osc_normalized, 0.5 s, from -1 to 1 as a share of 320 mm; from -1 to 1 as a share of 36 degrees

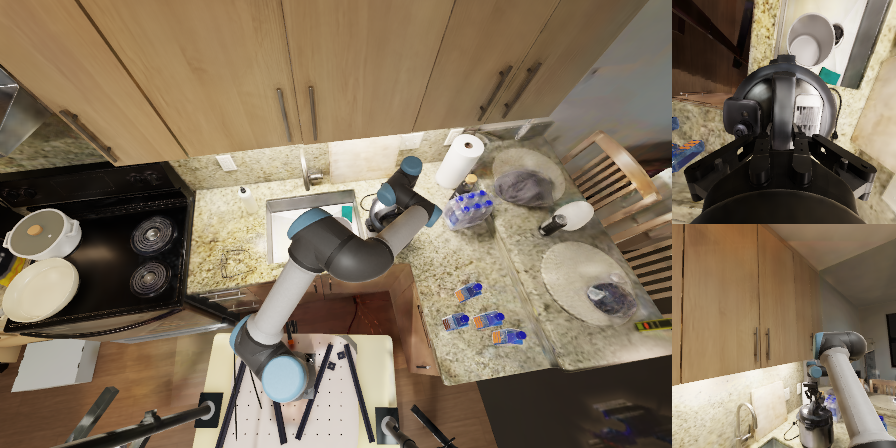R 660 -413 292, 0 -1 -100, 94 33 0, 28. Camera 36 -145 1347, 45 0 -89, 0 -100 0

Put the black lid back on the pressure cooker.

[0.000, -0.001, 0.000, 0.008, 0.009, -0.004, -0.40]
